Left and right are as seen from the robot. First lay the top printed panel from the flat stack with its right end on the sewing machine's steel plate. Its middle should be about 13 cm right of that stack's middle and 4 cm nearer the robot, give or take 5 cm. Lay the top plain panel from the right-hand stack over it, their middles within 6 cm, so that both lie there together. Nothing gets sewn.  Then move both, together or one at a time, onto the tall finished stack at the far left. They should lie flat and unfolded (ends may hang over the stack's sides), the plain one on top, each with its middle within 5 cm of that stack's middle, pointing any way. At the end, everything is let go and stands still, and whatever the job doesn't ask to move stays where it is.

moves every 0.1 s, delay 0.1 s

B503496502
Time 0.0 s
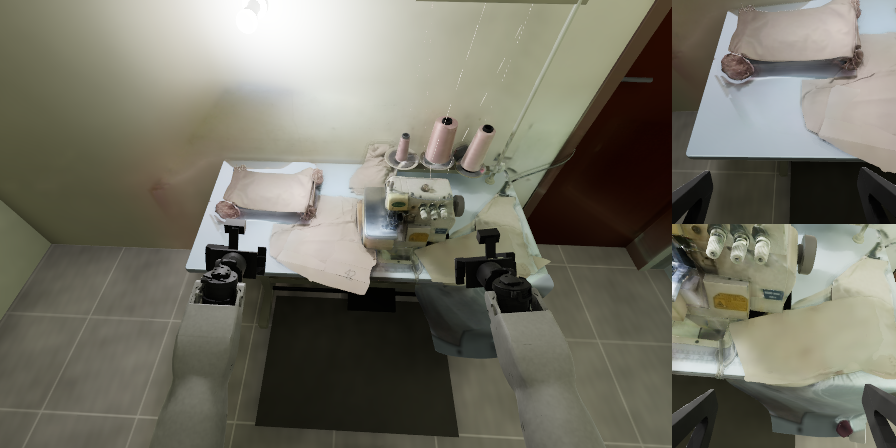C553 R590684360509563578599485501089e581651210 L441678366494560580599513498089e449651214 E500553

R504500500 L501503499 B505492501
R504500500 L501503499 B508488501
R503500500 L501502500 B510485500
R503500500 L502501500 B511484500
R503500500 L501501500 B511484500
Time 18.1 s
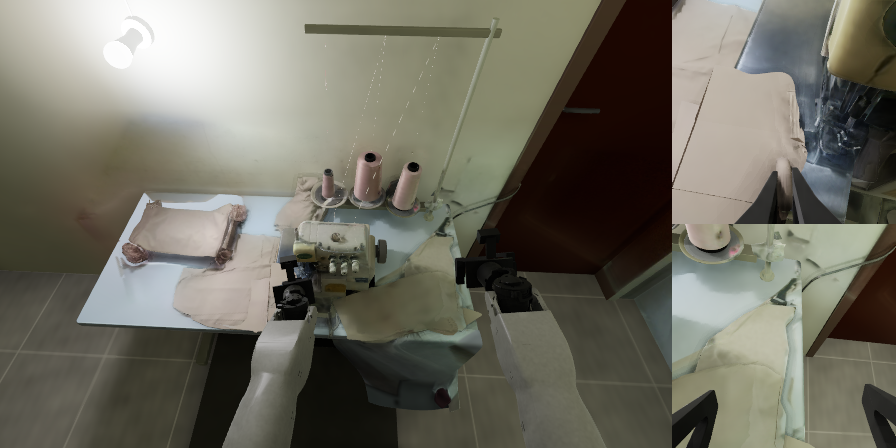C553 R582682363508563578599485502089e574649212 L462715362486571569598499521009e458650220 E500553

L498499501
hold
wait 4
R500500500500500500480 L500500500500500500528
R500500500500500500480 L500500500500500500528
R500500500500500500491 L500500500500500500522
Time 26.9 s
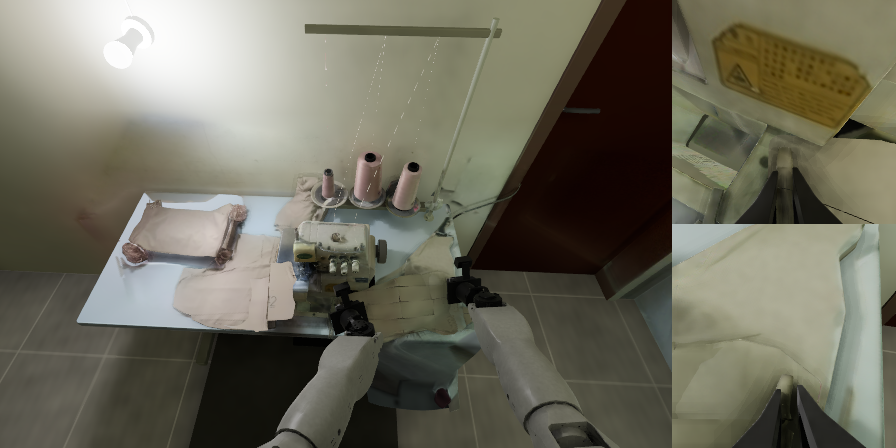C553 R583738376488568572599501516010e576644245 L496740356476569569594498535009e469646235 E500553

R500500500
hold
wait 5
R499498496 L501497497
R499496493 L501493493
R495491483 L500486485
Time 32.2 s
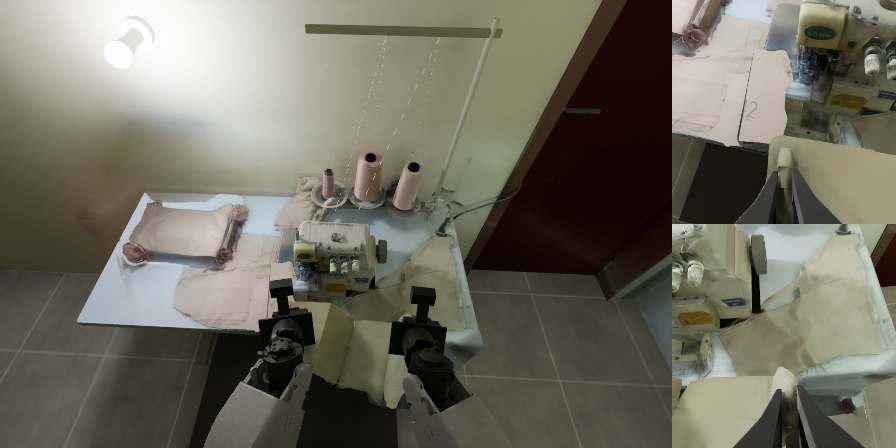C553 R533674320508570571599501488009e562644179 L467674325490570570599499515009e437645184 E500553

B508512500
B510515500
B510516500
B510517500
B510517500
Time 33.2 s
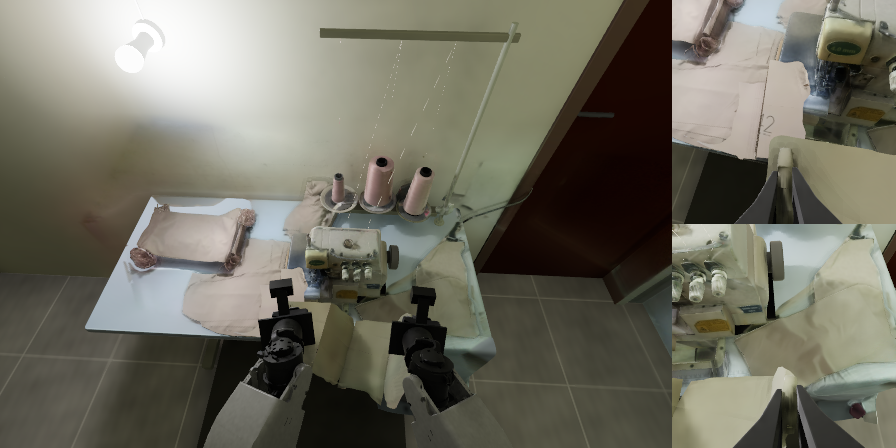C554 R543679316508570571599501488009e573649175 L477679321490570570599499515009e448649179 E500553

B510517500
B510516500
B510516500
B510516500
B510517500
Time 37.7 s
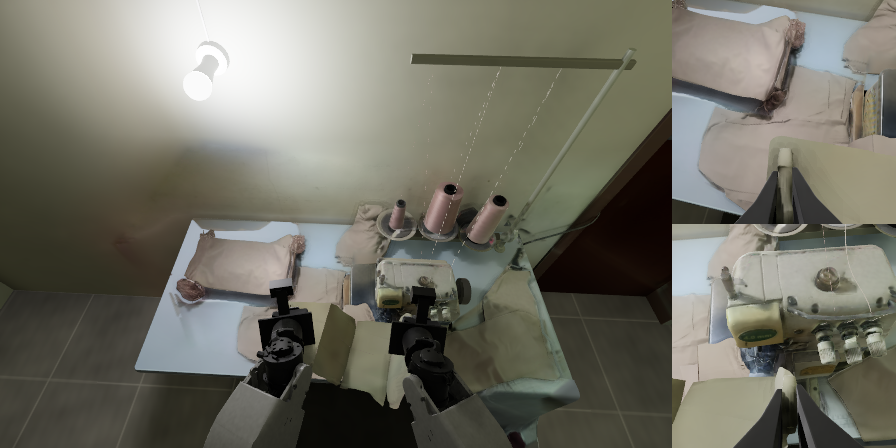C554 R541676316507570571599501489009e572647176 L474676321489570570599499516009e447647179 E500553

B510517500
B510517500
B510517500
B511517500
B511517500
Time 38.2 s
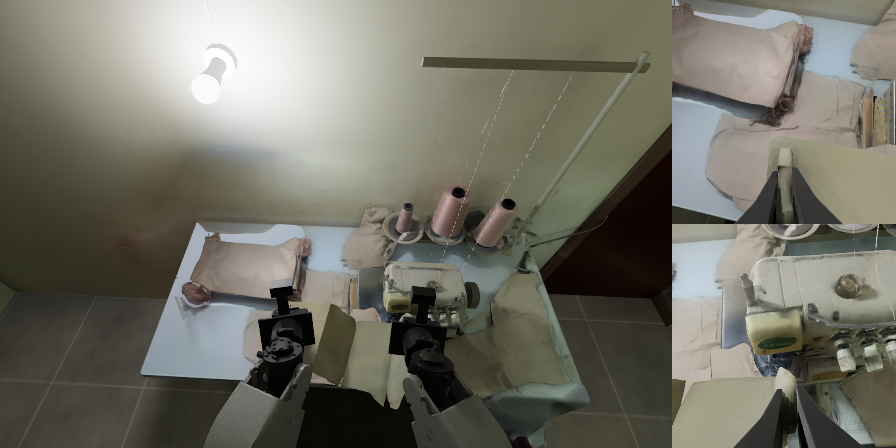C554 R538678317508570571599501489009e569648176 L472677321490570570599499515009e444648180 E500553

B511517500
B510517500
B510517500
B507512500
B505508500
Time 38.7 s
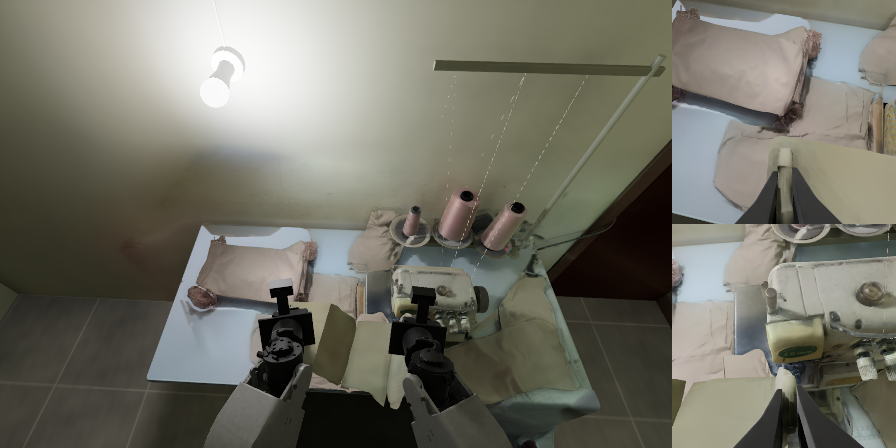C553 R540679313507570571599501489009e571649173 L474678318490570570599499516009e446649176 E500553

B503504500
hold
hold
R501502500 L500506501500502500492
R501502500e506501503 L500507501e495499501
R501504500500501500492 L499510502
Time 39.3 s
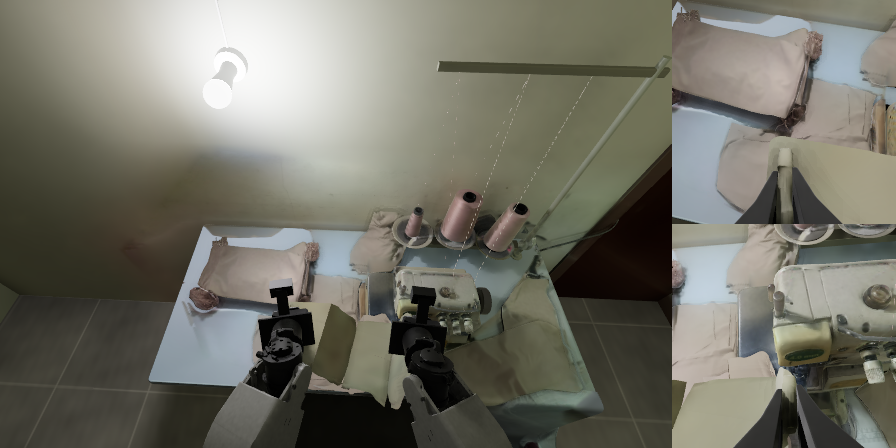C553 R543678315508570571599501488008e573648175 L477678320491570570599499513009e447648180 E500553

R503508500500502499492 L501521505501502500492
R505513499500503499492 L503532508501503500492
R503510499e502500501 L500523505e490500508
R502507499499502500492 L497512504
R504508500 L500516507501502500492
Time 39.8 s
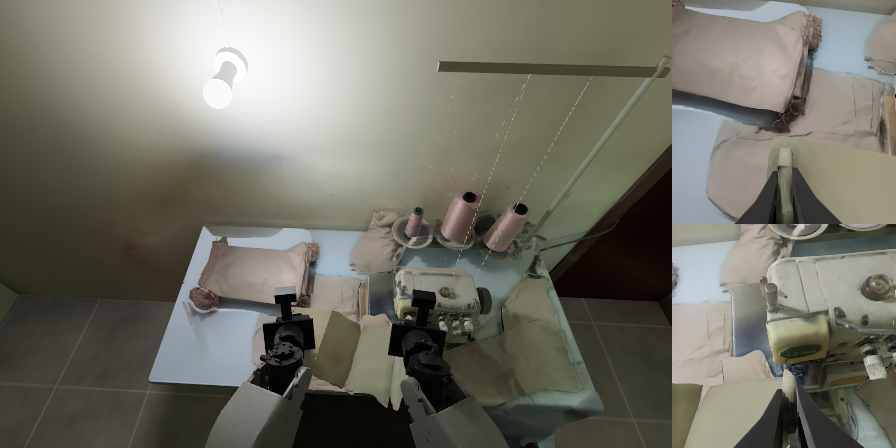C553 R545681315511570571599501485008e574648174 L478689322493571571599499510009e443648182 E500553

R504513499500503500492 L503530509500504500492
R503510498e502500501 L500524505499503501492e492500509
R503510498499502500492 L497520505500502501492
R504512499499502500492 L501524508501503500492
R504516499500503500492 L502535508500503500492
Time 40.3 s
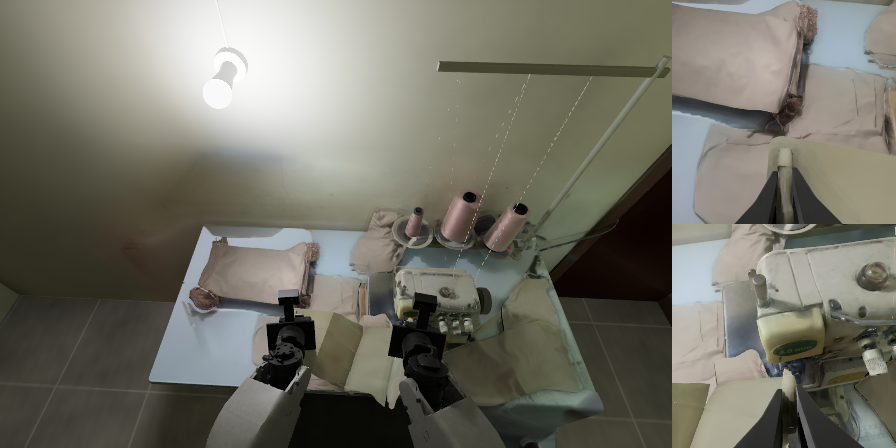C553 R546685315513570570598501481008e574648175 L479699325497570571600499506009e441648186 E500553

R505518499499503500492 L500536507500502500492
R505519499 L500534506
R505521499 L501534505501502501492
R504522498500501499492e492499498 L501534504
R505525499e491499498 L502534503
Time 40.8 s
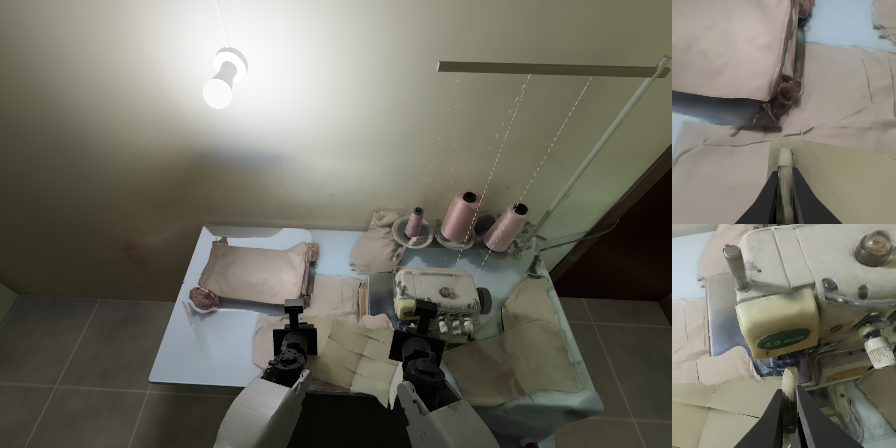C553 R548693315516570570597501477008e573648175 L480717327499570571600499502009e440650191 E500553

R505528498 L502534503
R501526497 L503529503
R502528495497499501492 L503525502
R503533493496499501492 L502521503
R503537492495498501492 L499518503
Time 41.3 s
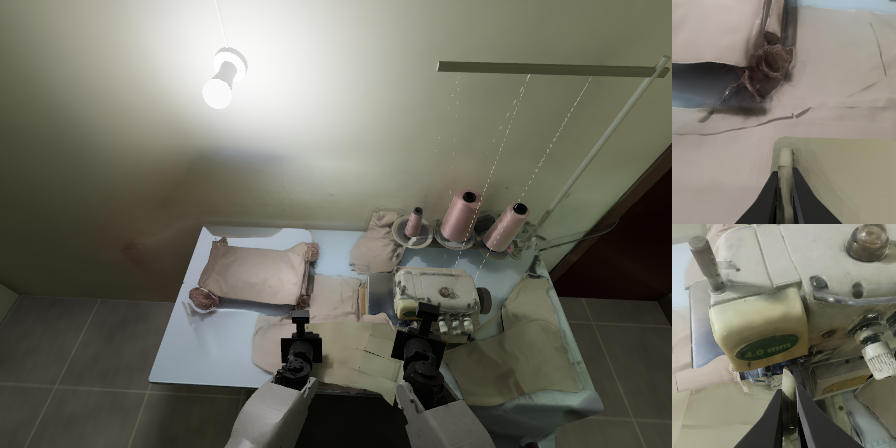C553 R551698317519566573597501474008e572648175 L483733327501570571600498500009e444651196 E500553

R504537491494497501492 L497512502
R506542489493497501492 L495510502
R500500500500500500492 L500500500500500500492 B500500500
R500500500 L500500500
R500505498 L498501500
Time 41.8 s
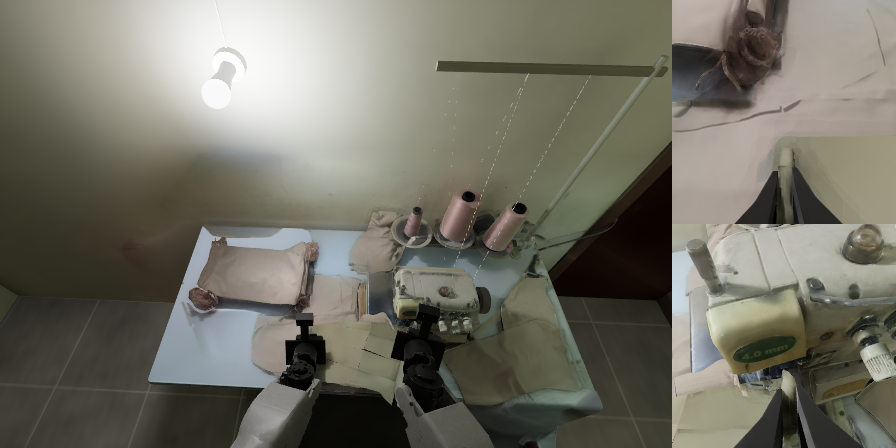C553 R551698318519564575597502474008e573648175 L485737328502570572600497500009e446652198 E500553

R501505497 L497501501
R501505497 L498501500
R501505498 L498500500
R500505499 L498500500
R500505499 L498501500
R501504498497499501492 L496500501
R503504496495499501492 L494499501
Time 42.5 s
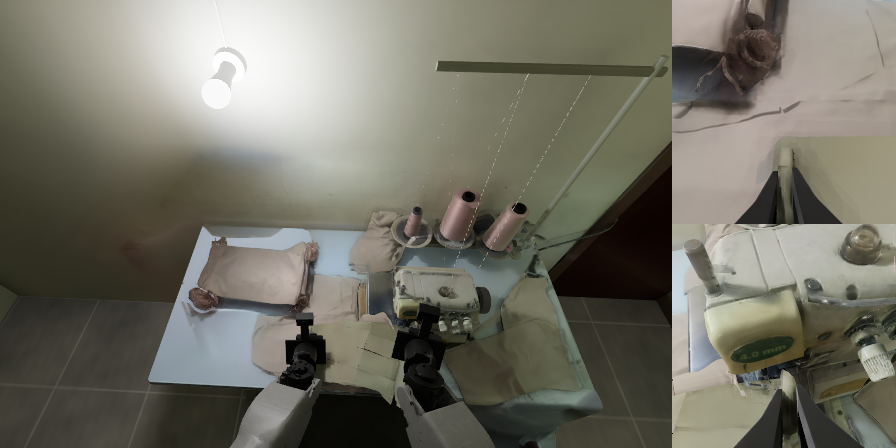C553 R551698318519564574597501474008e572648175 L485737328502570572600497500009e446651198 E500553

R504506496494500501492 L492499502
R504508496495500501492 L492500502
R503509496496500502492 L493500502
R503510495496499502492 L494500502
R500508496497499501492 L496500502
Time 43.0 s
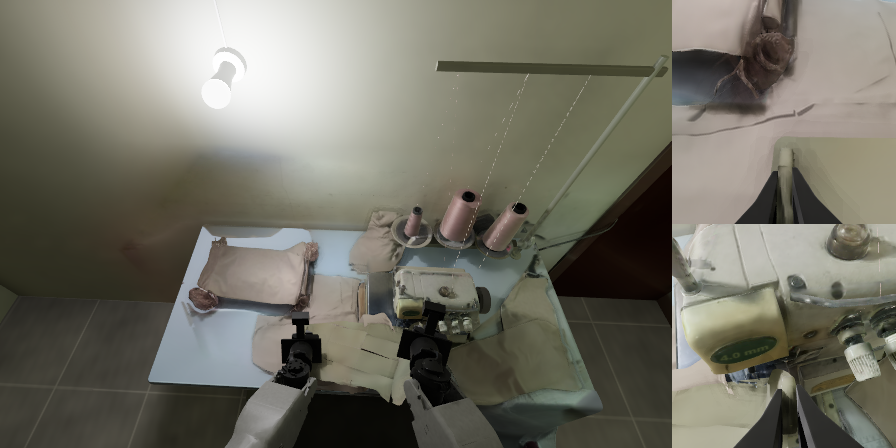C553 R555699317519568570596501473008e572648175 L481737328501570572600498500009e445651198 E500553

R500509495 L497500502
R500510495 L498501502
R501512495 L497501502
R502513494 L496501502
R502514494 L495501502
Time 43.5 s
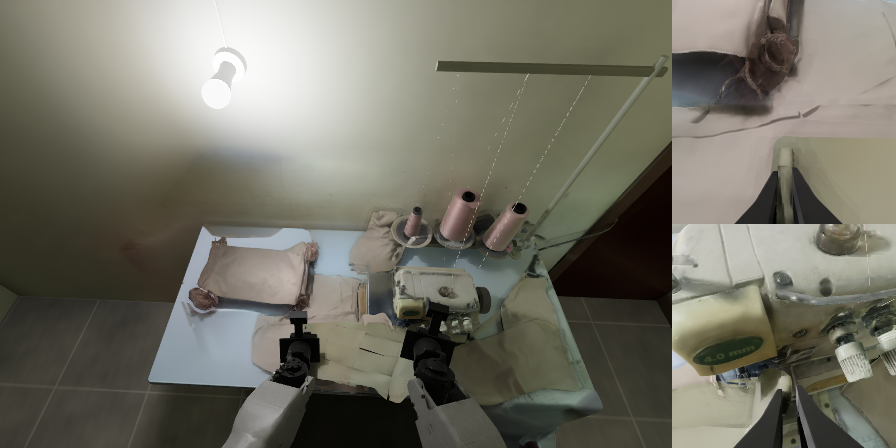C553 R557700317519569570596501473008e573648175 L481737329502570572600497500009e444651198 E500553

R502514494 L494501502
R499512495 L495501501
R498511495 L498502501
R499511495 L500503501
R500512495 L501502501
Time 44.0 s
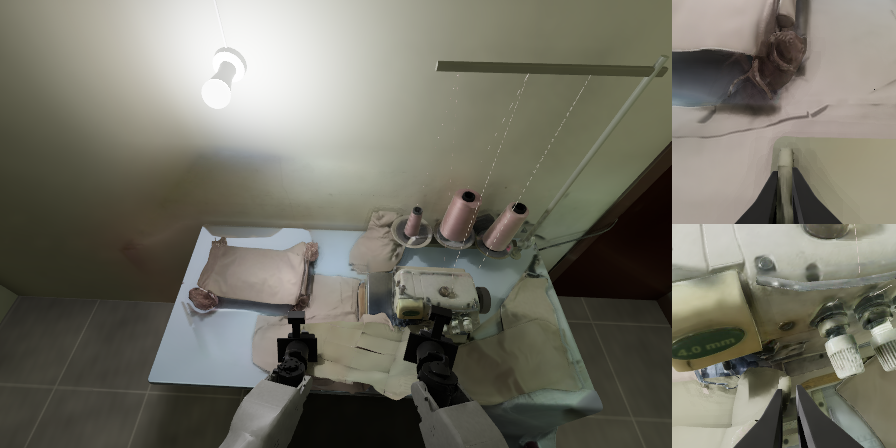C553 R559703316520569570596500473008e574648175 L479738329501570571600498500009e444651199 E500553

R501513495 L502502501
R500512495 L502502501
R500512495499498501492 L503502501
R498509496499498501492 L503501501
R499510496498498501492 L504501501
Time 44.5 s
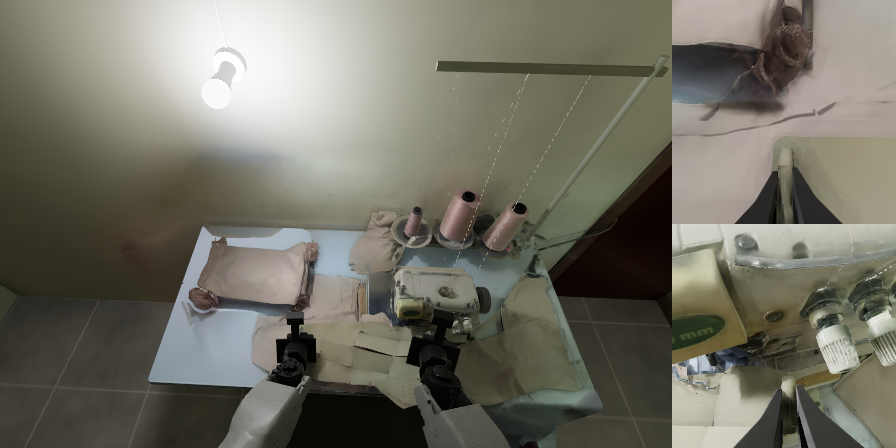C553 R560706315519569570596500473008e576648174 L478739329501570571600498501009e444651199 E500553

R499510496 L505502501
R499512495 L505502501
R499512495 L505502501
R499512495 L504502501
R499511495499498502492 L504502501
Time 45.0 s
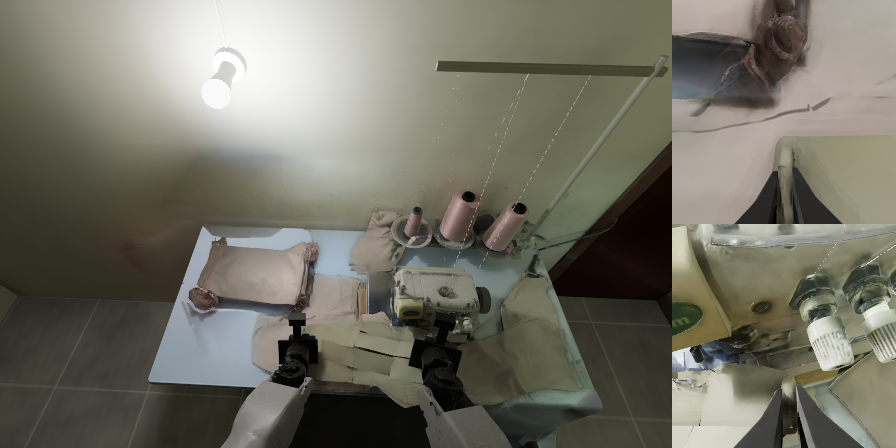C553 R562709315519569570596500473008e577648174 L479741329501570571600498500009e445651200 E500553

R499511495499498502492 L504501502
R500512495 L504502502
R499511495 L503501502
R498508495 L502500502
R496506495 L502499501
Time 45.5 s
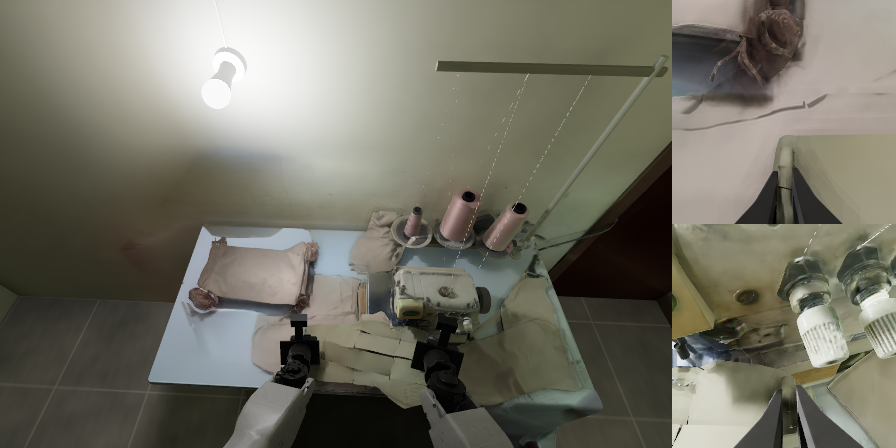C553 R563711314518569570597501474008e578648174 L480742329501570571600498500009e446652200 E500553

R496505496 L502499501
R496505496 L501499501
R496505496
R497505496
R497505496
R497504496
R498502498
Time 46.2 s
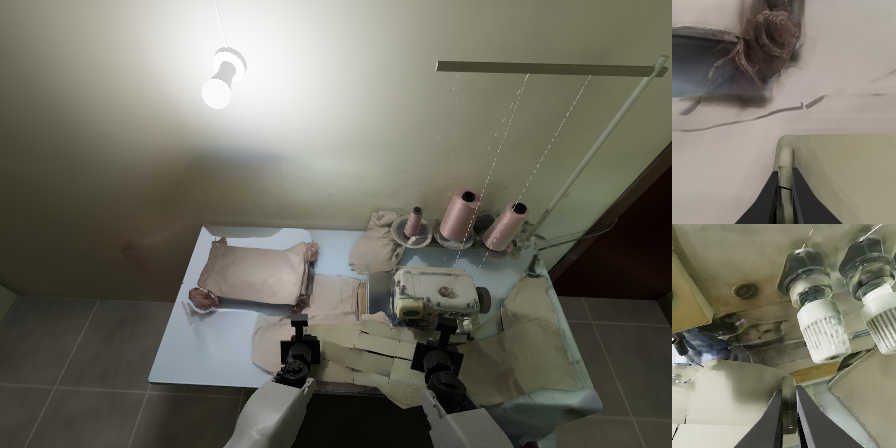C553 R563712314518569570597501474008e579648174 L481742329502570571600498500009e446652200 E500553

R498501499
hold
hold
hold
hold
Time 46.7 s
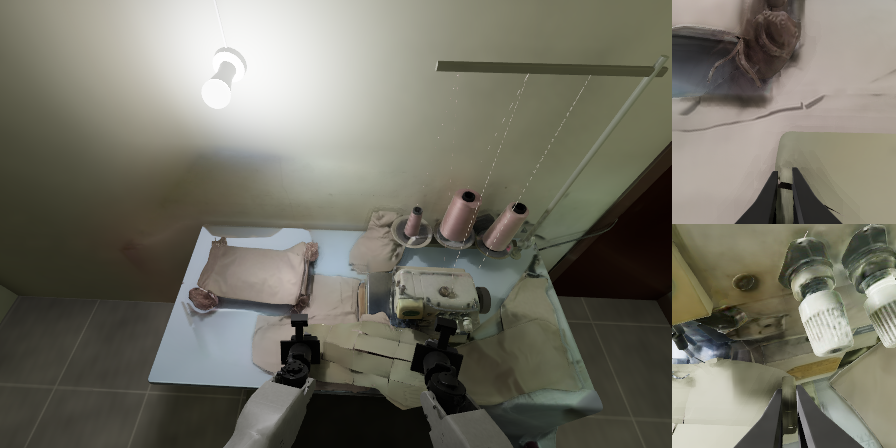C553 R563713313517570569597501475008e579648174 L481742329502570571600498500009e446652200 E500553

hold
R502497502
R502497502
R502498502
R502498502501500499522 L500500500500500500540
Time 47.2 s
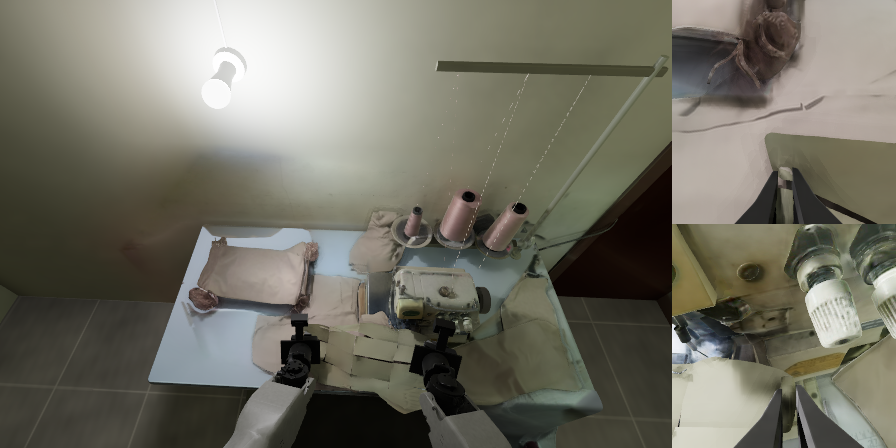C553 R562713313516571569597501476008e579648174 L481742329502570571600498500009e446652200 E500553

R502498502501500499522 L500501500500500500540
R502498502500500499517 L500500500500500500540
R504498502 L500501499500500500522
R503499502 L501501499500500500509
R502499501
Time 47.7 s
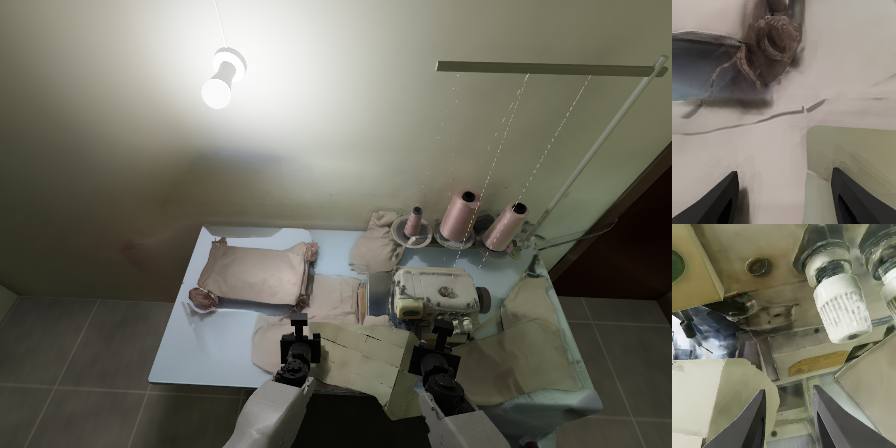C553 R561714312515571569597502477029e579648174 L481741329501570572600498500058e446652201 E500553

hold
hold
hold
R501496495 L501498499
R501493491 L501496499
R506485483 L502492499
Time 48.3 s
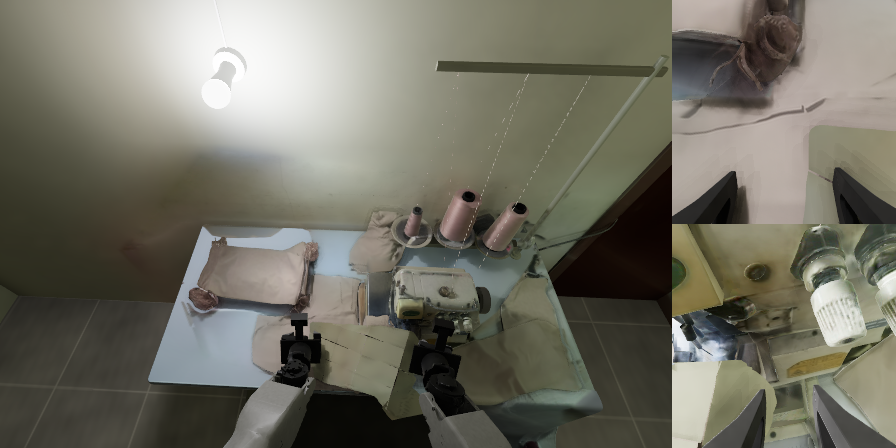C553 R562712312516571569597501476029e579647173 L481741329501570572600498501059e446652200 E500553

R512481475 L502490498
R511487482 L501493498
R514488484 L499495498
R518485484 L498495498
R521479484 L499494498
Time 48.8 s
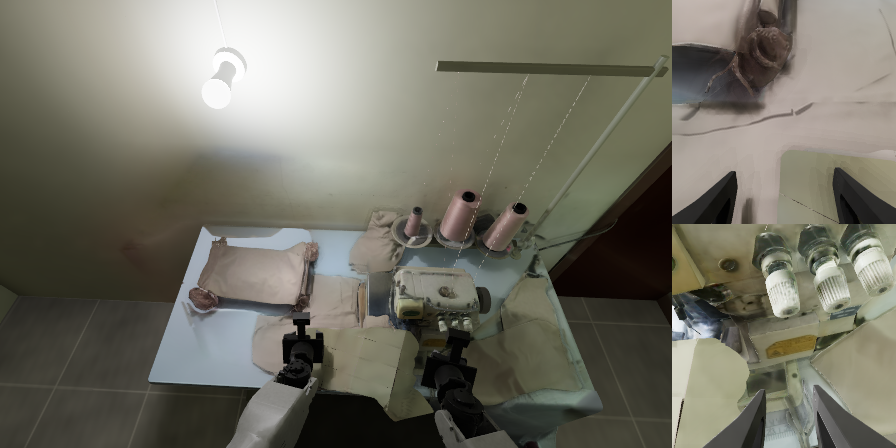C553 R567705304516571569597501476029e583643164 L482738329502569572600497500059e446652199 E500553

R514491488 L499497499
R509495490 L499498499
R509493490 L499498499
R509489492 L499497499
R511492492 L499498499499500501500
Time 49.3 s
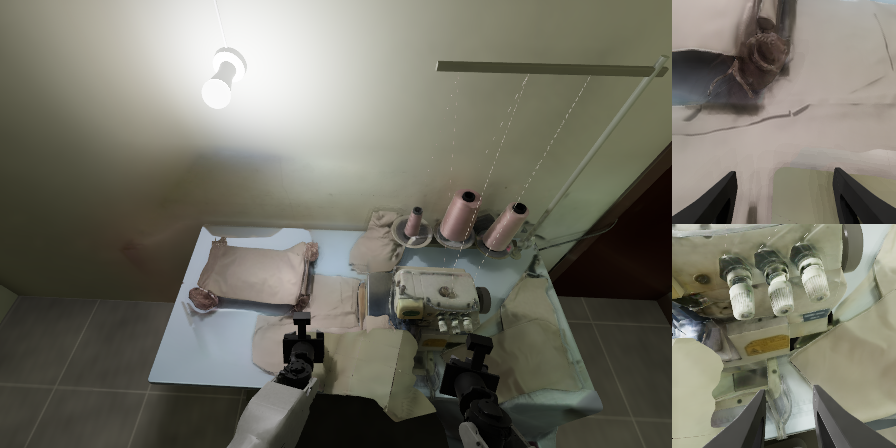C553 R574698299516570569597501476029e588640158 L483736328502569572600497500059e445651198 E500553

R508495493 L498498499
R505496494 L499498499
R505496496 L499498499
R505496496 L498499499
R505496496 L498499499
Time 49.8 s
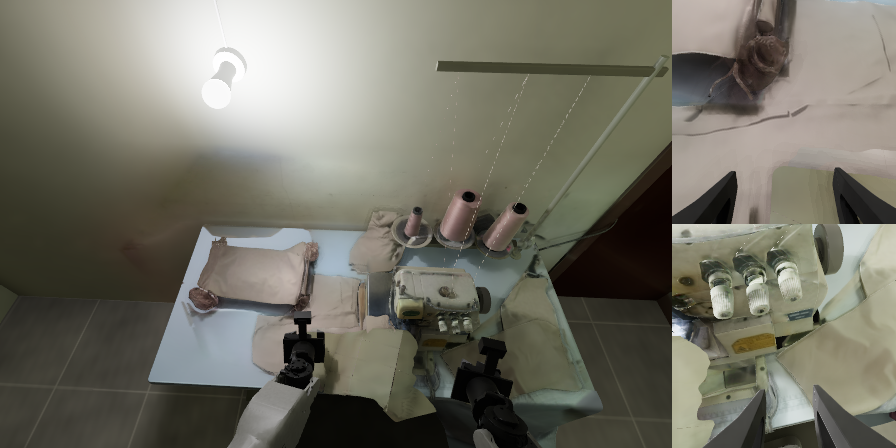C553 R578696297517571569597500476029e590637155 L483736328501570572600498501059e445651198 E500553

R504496496 L498499499
R502498497
hold
hold
hold
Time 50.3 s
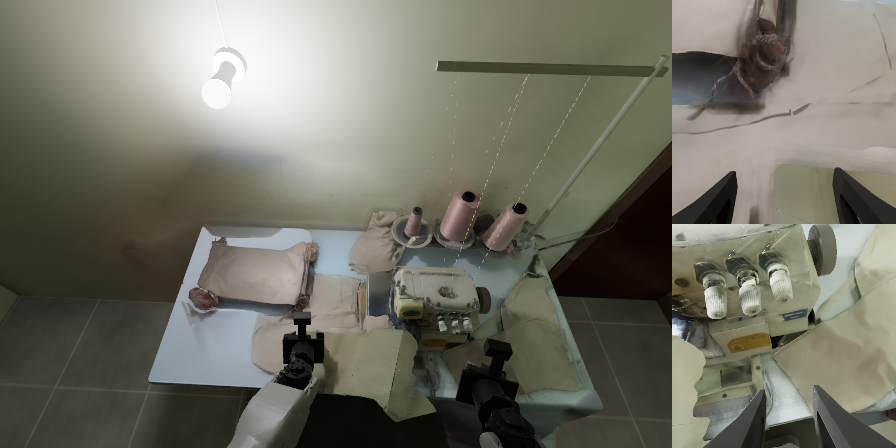C553 R579695295517571569597500476029e591637154 L483735328501570572600498500059e445651197 E500553

hold
L500502499
L501505497
L502505497
L503506496
L502507496
L503507497
L505507496
L506506496
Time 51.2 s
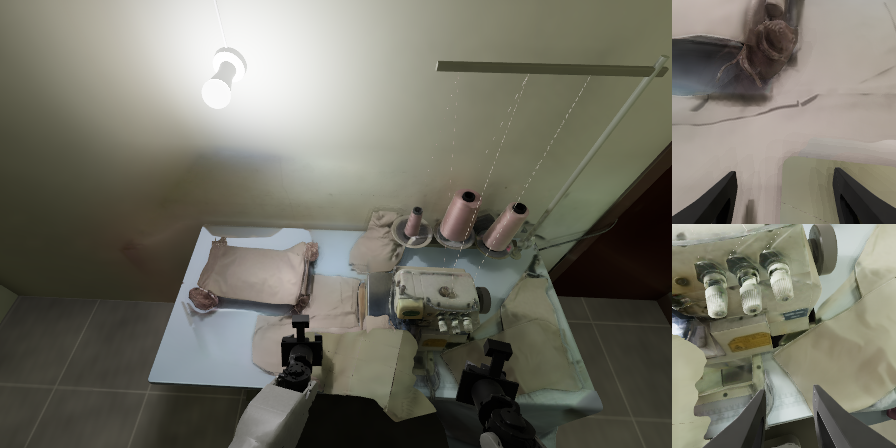C553 R579695295516571569597501476029e591636154 L481738327500570571600499501059e445651197 E500553

L506505496
L505506496
L505508495
L506507496
L506506496
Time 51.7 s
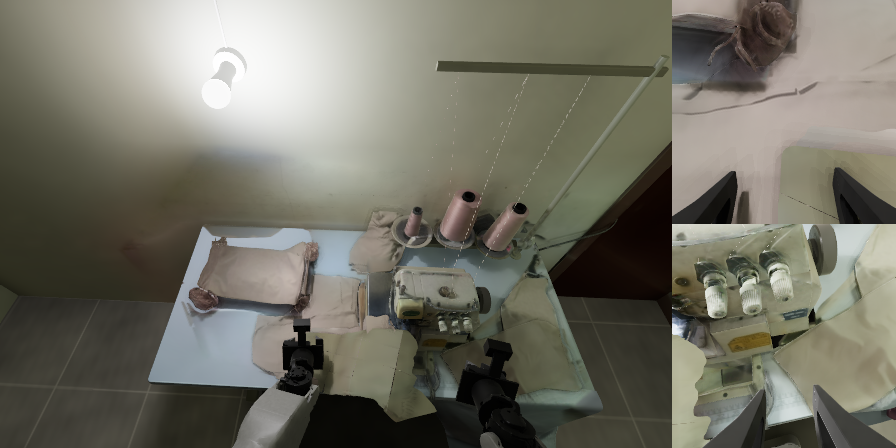C553 R579695295516571569597501476029e591636154 L482741325500570571600499501059e446651197 E500553

L506506496
L505506496
L505507495
L506508495
L506508495499501500500
